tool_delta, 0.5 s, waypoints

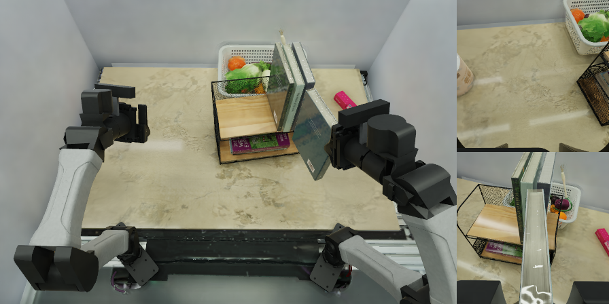R 250 606 346, -26 55 80, 95 -2 32, 19. L -257 708 458, 18 67 72, 98 -6 -19, 61. Camera 939, 0 87 49, 100 -1 0

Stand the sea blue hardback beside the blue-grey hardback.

R518522490484505510481 L490470501520498491499
